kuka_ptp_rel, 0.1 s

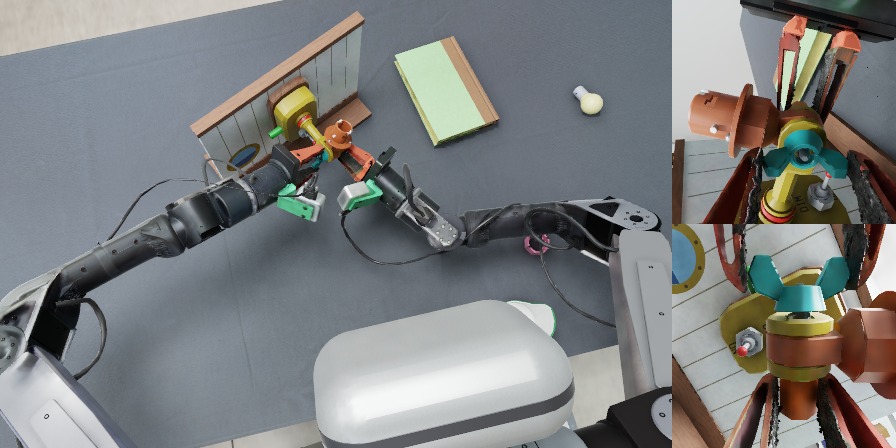R joints 3 148 -71 -145 -47 42, 521 -37 174, 81 57 9, 18 -39 90, 17. L joints -24 141 -71 38 20 57, 502 18 201, 39 -82 -42, -35 30 -89, 43. Camera 164 69 1029, 26 -7 -96, -25 -97 0

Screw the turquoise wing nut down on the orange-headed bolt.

R: GRIP(0.0)
L: PTP_REL {A1 0.00, A2 0.10, A3 -0.02, A4 0.63, A5 0.19, A6 8.02}
L: GRIP(22.1)
